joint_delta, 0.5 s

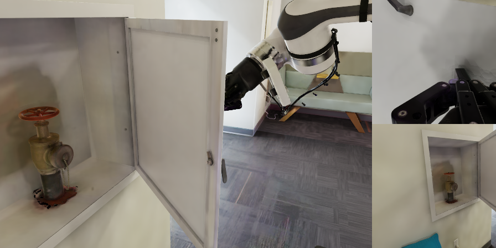R joints 14 -35 -31 -135 35 127 -3, 492 -45 478, 54 58 -61, 24 59 77, 1. Camera 203 613 706, 44 -83 -35, -88 -47 0

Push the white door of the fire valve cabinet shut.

R594683585632550606571499
